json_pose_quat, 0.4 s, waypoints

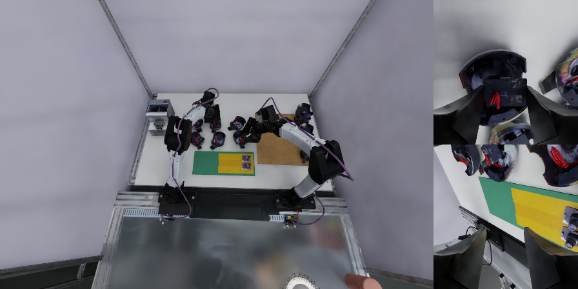R 300 -36 149, 23 67 -71, -18 -69 -70, 48. L 480 122 49, 46 -26 -85, 2 -95 30, 50. Camera -182 57 966, 47 5 -88, 4 -100 -3
{"right": {"position": [0.300, -0.036, 0.149], "rotation": [0.374, -0.916, 0.128, -0.071], "gripper": 0.048}, "left": {"position": [0.480, 0.122, 0.049], "rotation": [0.147, 0.960, 0.047, 0.233], "gripper": 0.050}}

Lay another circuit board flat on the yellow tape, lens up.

{"right": {"position": [0.319, -0.011, 0.199], "rotation": [0.586, -0.775, 0.235, -0.021], "gripper": 0.053}, "left": {"position": [0.479, 0.122, 0.093], "rotation": [0.164, 0.947, 0.045, 0.274], "gripper": 0.039}}
